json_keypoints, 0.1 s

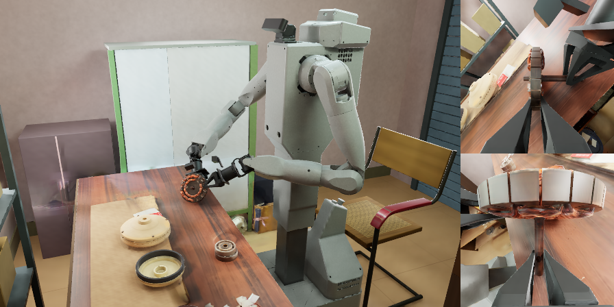R 471 -76 22, 11 79 -61, 84 -40 -36, 15. L 460 3 78, 83 -28 -49, -53 -67 -52, 14. Camera 861 1440 775, -32 -88 -34, -94 34 0
{"right": {"points": [458.5, -170.6, 94.9, 456.6, -69.2, 28.5, 486.2, -83.0, 15.7]}, "left": {"points": [360.8, 36.2, 136.6, 450.8, -8.8, 69.1, 468.9, 14.0, 86.6]}}

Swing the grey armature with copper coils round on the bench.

{"right": {"points": [458.4, -171.5, 94.6, 448.2, -66.1, 31.8, 494.4, -87.8, 11.8]}, "left": {"points": [361.0, 36.2, 135.9, 443.1, -18.5, 60.8, 476.7, 23.8, 93.1]}}
